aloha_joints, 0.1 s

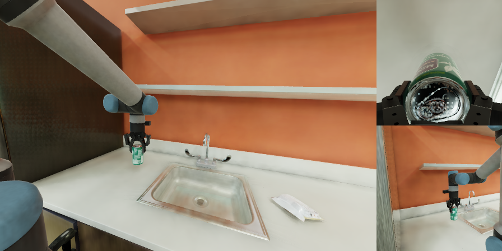R joints -185 -88 119 -121 -90 -22, 461 90 140, -1 0 -100, 28 -96 0, 54. Camera -63 -344 394, 95 28 -16, 29 -96 5
[-3.237, -1.534, 2.075, -2.104, -1.574, -0.382, 0.63]

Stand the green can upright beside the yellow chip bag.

[-3.237, -1.538, 2.072, -2.102, -1.574, -0.382, 0.16]
